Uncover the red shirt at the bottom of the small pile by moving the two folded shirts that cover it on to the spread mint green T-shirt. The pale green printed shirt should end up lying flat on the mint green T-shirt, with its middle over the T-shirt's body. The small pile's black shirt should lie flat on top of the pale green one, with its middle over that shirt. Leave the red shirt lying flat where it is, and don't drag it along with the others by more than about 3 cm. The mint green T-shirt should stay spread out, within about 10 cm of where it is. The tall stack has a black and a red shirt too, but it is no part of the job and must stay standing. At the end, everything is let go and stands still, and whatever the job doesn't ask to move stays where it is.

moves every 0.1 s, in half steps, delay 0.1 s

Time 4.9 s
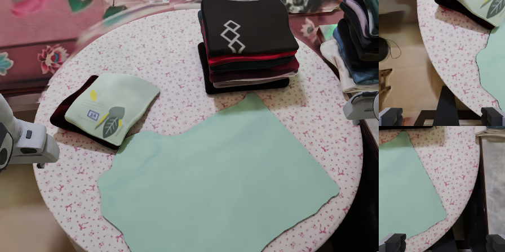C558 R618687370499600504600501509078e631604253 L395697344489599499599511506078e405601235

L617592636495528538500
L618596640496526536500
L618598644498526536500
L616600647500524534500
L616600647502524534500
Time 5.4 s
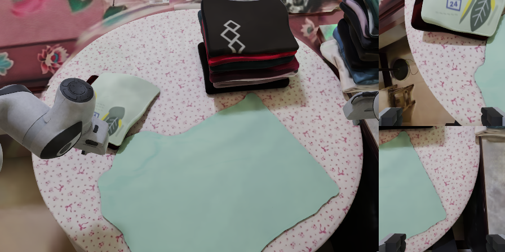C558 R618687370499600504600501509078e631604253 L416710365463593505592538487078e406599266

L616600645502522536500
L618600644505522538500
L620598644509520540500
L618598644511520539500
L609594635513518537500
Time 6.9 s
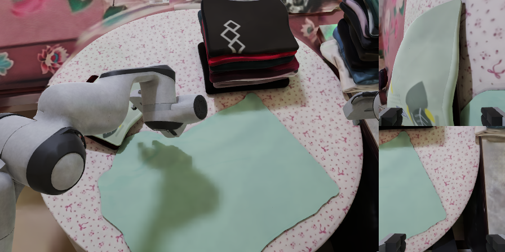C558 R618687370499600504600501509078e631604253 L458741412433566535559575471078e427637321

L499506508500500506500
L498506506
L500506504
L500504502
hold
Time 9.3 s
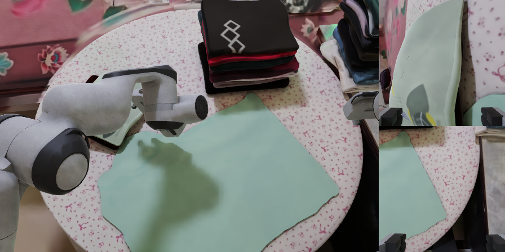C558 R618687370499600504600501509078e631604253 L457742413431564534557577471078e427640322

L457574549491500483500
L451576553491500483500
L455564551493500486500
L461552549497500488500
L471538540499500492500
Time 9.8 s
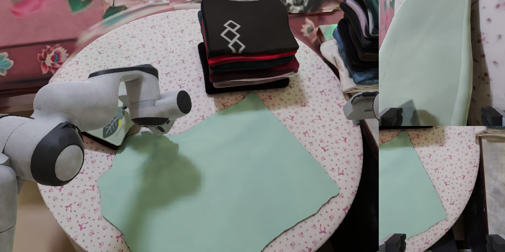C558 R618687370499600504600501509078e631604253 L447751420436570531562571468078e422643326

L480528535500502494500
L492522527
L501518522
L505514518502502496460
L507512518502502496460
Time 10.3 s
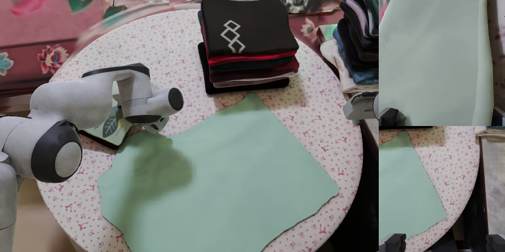C558 R618687370499600504600501509078e631604253 L442754422437571530563570467070e421646328

L507512518502502496460
L503514512502500496460e499516508
L496532506500498494462
L492544503497498492465
L492544503497498492466
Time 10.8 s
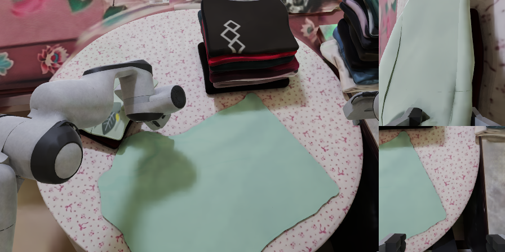C558 R618687370499600504600501509078e631604253 L444749424436570533562572468035e421644327

L492544503497498492466
L494530502498498494490
L494518500498498496490
L498482500502498502490
L500446498504498506490
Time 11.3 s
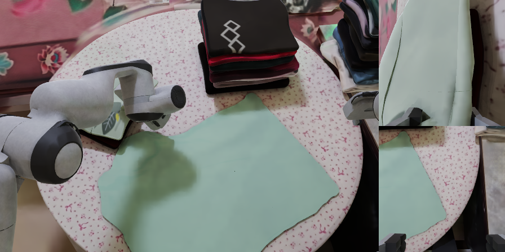C558 R618687370499600504600501509078e631604253 L444749424436569533562572468034e421644327

L502408496507498512490
L505384492507498516471
L507370485507498518474
L511364481507500518475
L513378479507500516477
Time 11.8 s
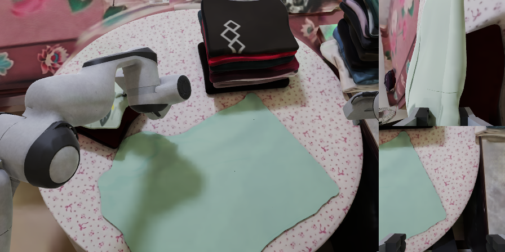C558 R618687370499600504600501509078e631604253 L445731426430562535555579472023e423638323

L511392479505500514478
L505422480503500510479
L501444482503500508480
L497468486500500506480
L497482488
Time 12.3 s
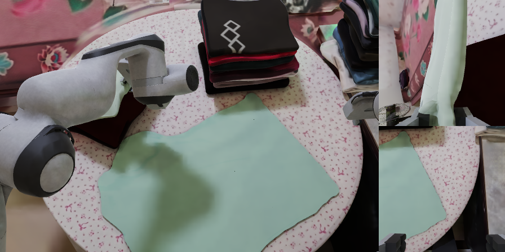C558 R618687370499600504600501509078e631604253 L447714425426556538550583475020e424631318

L499490490
L499492490
L499492490
L501490492
L502490494
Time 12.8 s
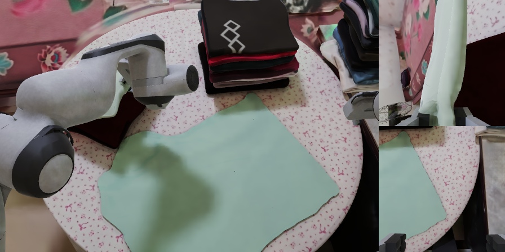C558 R618687370499600504600501509078e631604253 L446713424425555537549584475020e424630317

L502492496
hold
hold
hold
L498504502
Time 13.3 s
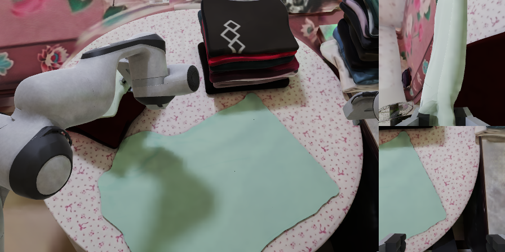C558 R618687370499600504600501509078e631604253 L446712423425554538548584475020e424629316

L498504502
L498502504
L500502504
L500502504
L500502504
L500502504
L500502504
L500502504
L500502504
L500502504
L500502504
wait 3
L504488502
L504474500502500502490
L519456485504500506490
L532440466505500508490
L561450430503500508490
L585466400502500506490
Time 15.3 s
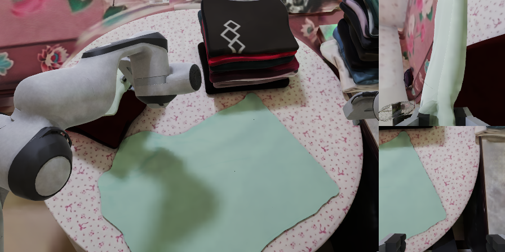C558 R618687370499600504600501509078e631604253 L448708422424553538547585476020e425628315

L605490369
L612512348
L612522340
L608524340500498500490
L604522343
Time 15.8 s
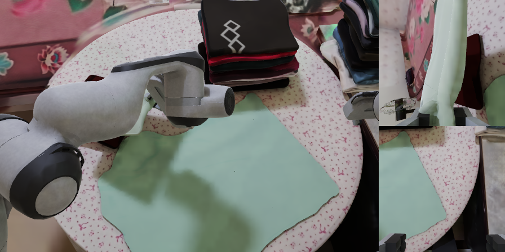C558 R618687370499600504600501509078e631604253 L470709401424551540545586476020e432626309

L602520345
L602520349502494498490
L606524351502494498490
L608528352500494498490
L610534354500494498490
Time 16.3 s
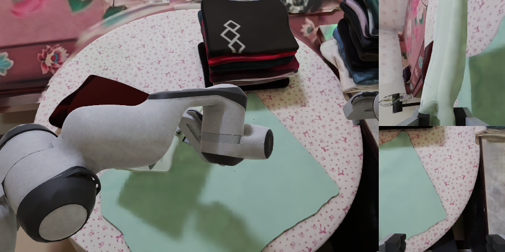C558 R618687370499600504600501509078e631604253 L492713374425552541546585475020e441627303

L615538360500492498490
L617540364498492498490e584556464
L610560380498492498490e586572470
L603578395498492498490
L581602426498490498490
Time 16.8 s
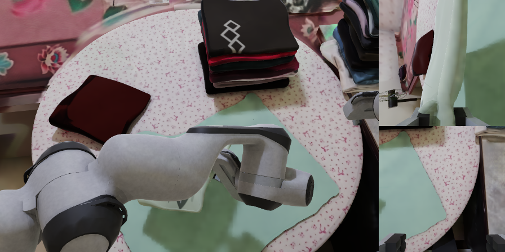C558 R618687370499600504600501509078e631604253 L514720348427554541547584474020e453633297

L563620450498488496490
L548624471496488494490
L541620479493488490490
L539608483491490487490
L539596483491492483490
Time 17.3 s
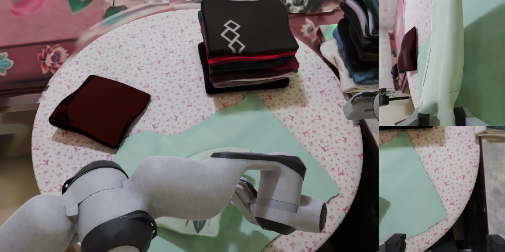C558 R618687370499600504600501509078e631604253 L524739339427557539550582473020e463648296

L535576484493494484490
L531562484493494484490
L525544484493496488490
L523534484493496490490
L521532483493496490540
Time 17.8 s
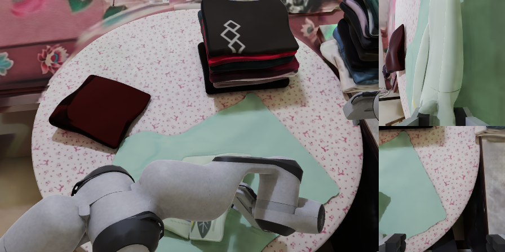C558 R618687370499600504600501509078e631604253 L527748339429560537553580472020e465654297

L519532483493496490540
L517532483493498492540
L511524485496496494533
L507514487498496496515
L506506494500498498509
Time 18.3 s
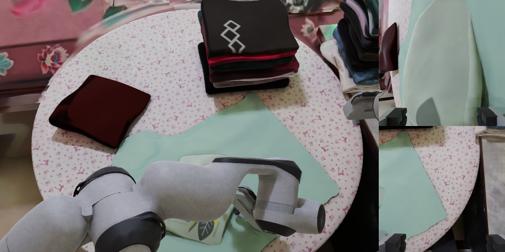C558 R618687370499600504600501509078e631604253 L529752338431564535556577470074e466656298

hold
hold
L498496502
L496498500
L496498500
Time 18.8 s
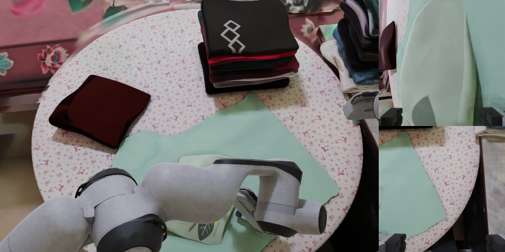C558 R618687370499600504600501509078e631604253 L530752337432565534557576470078e466656297

hold
hold
hold
hold
hold
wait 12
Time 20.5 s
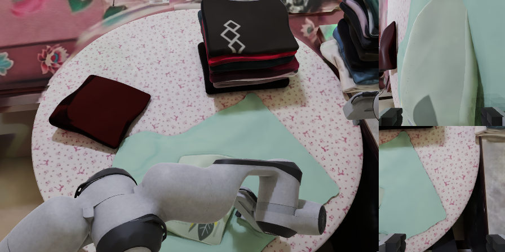C558 R618687370499600504600501509078e631604253 L529752337432564534557577470078e466656297

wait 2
L502504500498500496500
L502506500495500492500
L502508500491498483500
L500510498488498477500
L502506496486498477500
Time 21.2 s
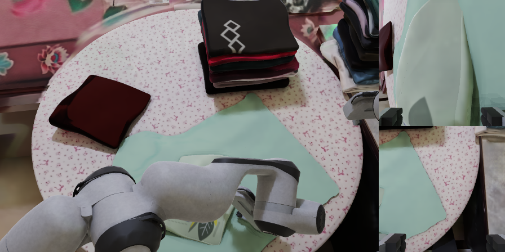C558 R618687370499600504600501509078e631604253 L530753337435568534561573469078e465655298

L503502492489498479500
L523488480491500487500
L540476469493500492500
L540450469
L536426476498500500500
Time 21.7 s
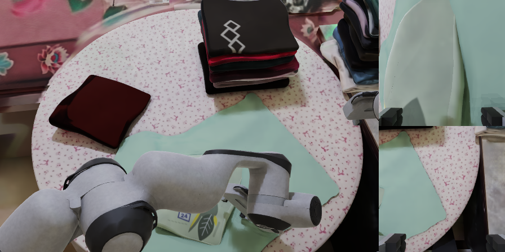C558 R618687370499600504600501509078e631604253 L533753336443576530568565466078e462650300

L520392493500498504500
L504366506501498508500
L480368527499498508500
L461380545496500506500
L429420571494498504500
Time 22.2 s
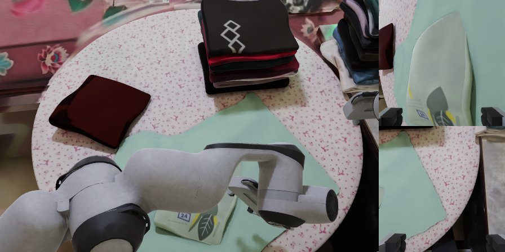C558 R618687370499600504600501509078e631604253 L535734336442575531568566468078e460643298

L402454591494498502500
L379488606492498503500e428442531
L371508615492500499500e426448533
L370516617492500499500
L373514613494500498500
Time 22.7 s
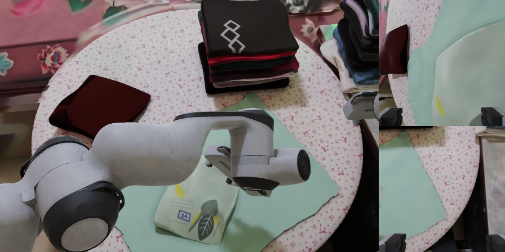C558 R618687370499600504600501509078e631604253 L517727355441576528569565470078e449633302

L377512612494502496500
L381510614496504496500
L384508616498504496500
L386508618
L388510620498506498500
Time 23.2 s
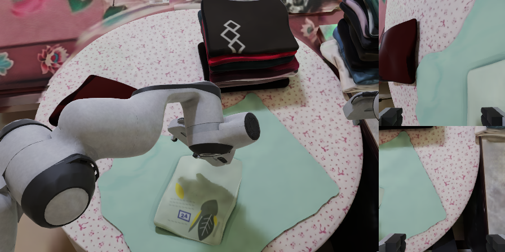C558 R618687370499600504600501509078e631604253 L492731378442578523573562472078e436629309

L388512622498506498500
L390520618498506498500
L390530616498504498500
L398546599496506500500
L410562586496506500500
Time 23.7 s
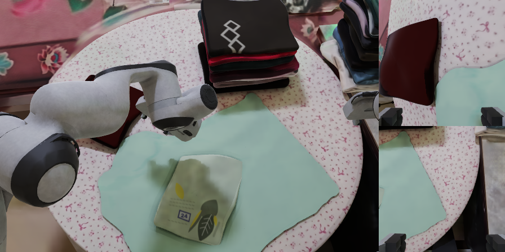C558 R618687370499600504600501509078e631604253 L468733400444580522575560473078e427629315

L432570567496508500500
L451572553498508502500e496546536
L473560540498508502500e504542528
L488546531498508502500
L504528526500508504500
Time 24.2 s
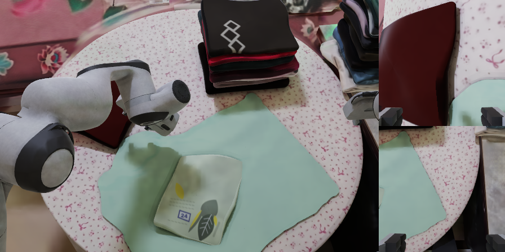C558 R618687370499600504600501509078e631604253 L452744409445581520576559473078e422633320

L512514523500508504500
L515508521500508504500
L517506521500508504500
L517506521500508504500
L515506521500508504500
L515508521500508504500
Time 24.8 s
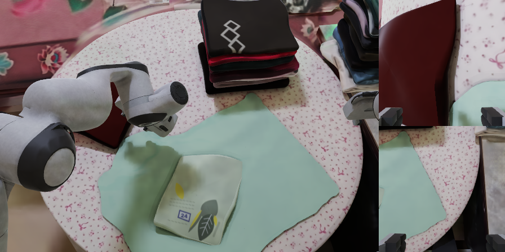C558 R618687370499600504600501509078e631604253 L452745409445581521576559472078e422634321

L509508515
L505508510
L498504504
hold
L496494498
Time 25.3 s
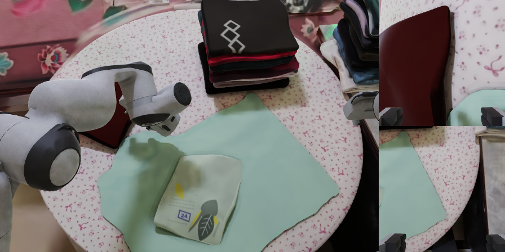C558 R618687370499600504600501509078e631604253 L453747412445580523574560469078e423637322

L498494498
L500494496
L500496496
L500496496
L500496496
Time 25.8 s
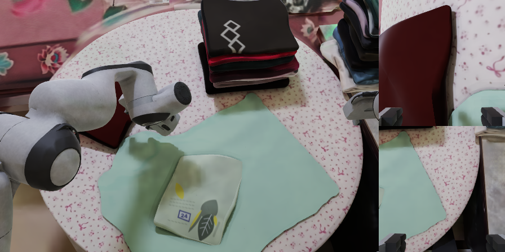C558 R618687370499600504600501509078e631604253 L453747412444580522574560470078e424637322

L500496496
L500496496
L500496496
L500496496
L500496496
L500498496
L500498496
L500500496
L500500496
L498500496
L492510503498498496500
L485518509498498494500
L472538524495498488500
L459556539495498484500
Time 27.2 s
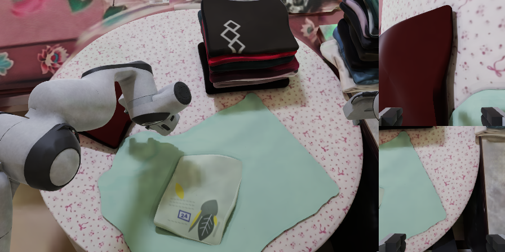C558 R618687370499600504600501509078e631604253 L452747412444580522574560470078e423637322

L449568550493498480500
L445574554493498480500
L447566554495498484500
L455554551497500488500
L467542544499500490500
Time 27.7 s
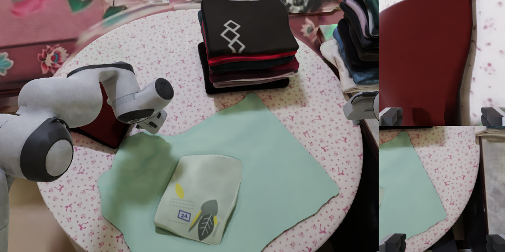C558 R618687370499600504600501509078e631604253 L442754417449584519578555469078e418640326

L476534538499500492500
L490526531502502494500
L498522526502502494500
L504520524502502494460
L504520524502502494460
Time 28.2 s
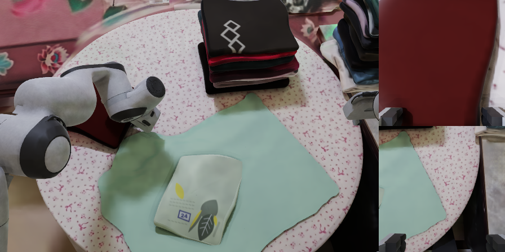C558 R618687370499600504600501509078e631604253 L437757420450585518579553469070e415642327

L503518522502502494460
L501518522502502496460
L501532518499498492467e501528514
L499542514499496492470
L499544512499496492470
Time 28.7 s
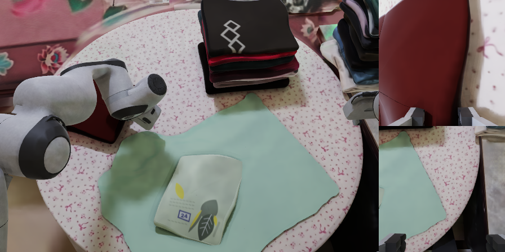C558 R618687370499600504600501509078e631604253 L438753421449584519577555468030e416641327

L499544512499496492470
L501532512500496494490
L503518512502496498490
L505490510504496504490
L509462509507496510490
L510432505509498517490
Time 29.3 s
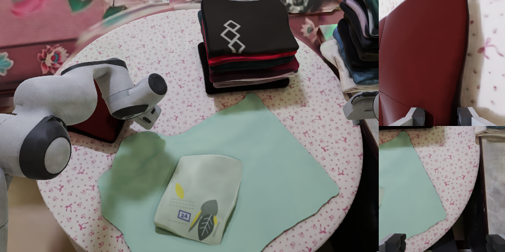C558 R618687370499600504600501509078e631604253 L438752421448583520577556468028e416640326

L514412503512498523474
L512396503516498529477
L510386503518498533479
L500500500500500500480
L500500500500500500482
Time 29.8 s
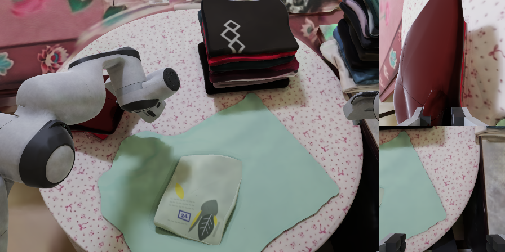C558 R618687370499600504600501509078e631604253 L441736421436573524567568471018e421635322

L490522501498500496482
L488514507500500498482
L495508510
L497508510
L497508510
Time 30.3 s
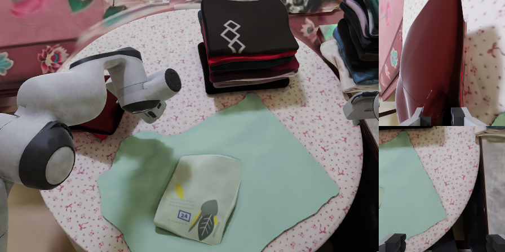C558 R618687370499600504600501509078e631604253 L441736420436573523567568470018e421634321

L497508510
L497508510
L497492510504500502490
L499476510507500508490
L501448512511498515490
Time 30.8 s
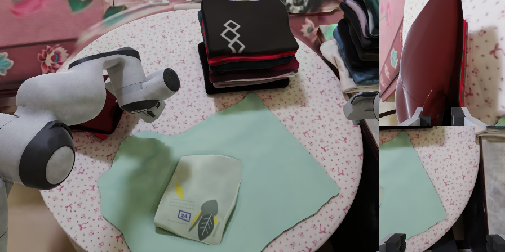C558 R618687370499600504600501509078e631604253 L440736420436573523567568471018e421634321

L501422516516498523490
L503416514516498525490
L507420510516498523490
L506442504511498517490
L502462502509496511490
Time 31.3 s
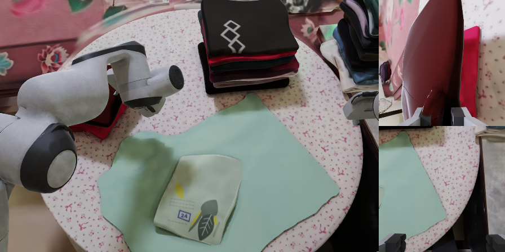C558 R618687370499600504600501509078e631604253 L440728422431567527561575474018e423633319

L500476500507496510490
L498480502507496508490
L498482502507496508490
L500482502505498508490
L502482500504498506490
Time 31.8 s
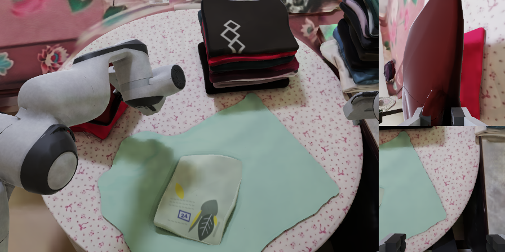C558 R618687370499600504600501509078e631604253 L439726423429564528560577476018e424632319

L504486500
L502492500
hold
hold
hold
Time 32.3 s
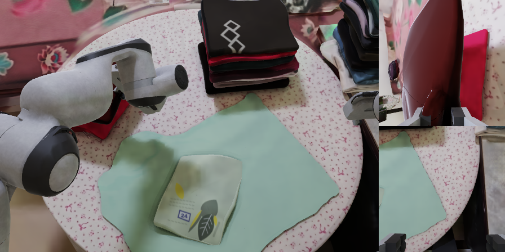C558 R618687370499600504600501509078e631604253 L440724423427562529558578478018e425632318

hold
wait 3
L511502491
L521502483
L547502459500502502490
L570502435
